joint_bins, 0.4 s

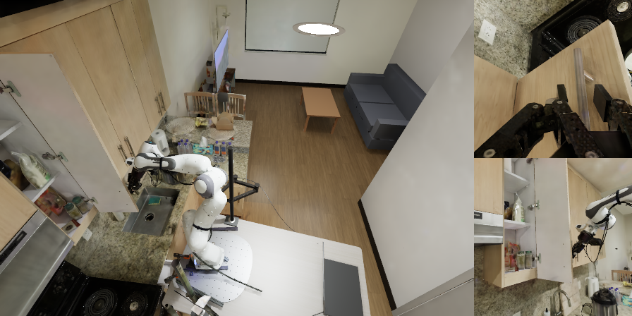R joints 35 -37 -57 -128 8 118 -77, 473 -137 728, 35 51 -78, -83 56 -1, 34. Camera -386 570 1858, 17 -70 -69, -97 -23 0

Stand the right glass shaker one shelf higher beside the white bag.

128 128 128 128 128 128 128 100
